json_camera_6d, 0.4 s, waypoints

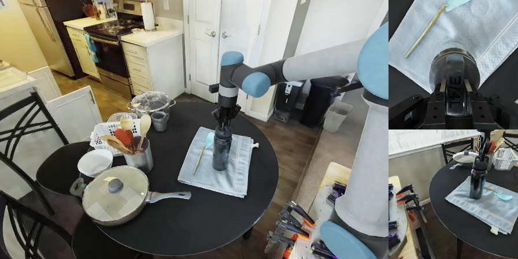R 132 -26 883, 1 76 65, 93 -25 28, 18. Camera 826, -1 -77 -64
{"arm": {"position": [0.132, -0.026, 0.883], "rotation": [-0.379, -0.600, 0.704, 0.925, -0.250, 0.284], "gripper": 0.018}}

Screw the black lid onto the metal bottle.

{"arm": {"position": [0.132, -0.027, 0.883], "rotation": [-0.374, -0.605, 0.703, 0.927, -0.247, 0.281], "gripper": 0.004}}
